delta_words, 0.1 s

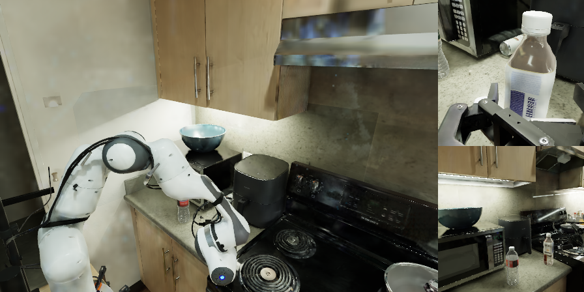R 32 713 894, 6 24 97, 100 -1 -6, 88. Camera 852, 0 35 94, 100 0 0

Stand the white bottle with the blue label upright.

R left 6 up 19 near 27 tipaway 1 ccw 1 open 1
